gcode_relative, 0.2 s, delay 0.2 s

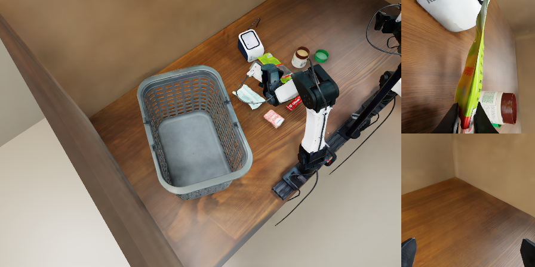R 209 -432 243, 74 -65 -18, -66 -75 0, 95. L 398 32 78, 55 -73 -40, -2 -50 87, 12. Camera -71 844 1190, 35 -30 -89, -65 -76 0

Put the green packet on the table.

T2 G91 G1 X0.4 Y0.0 Z1.3 A0.0 B-0.3 C-0.2 S0.0
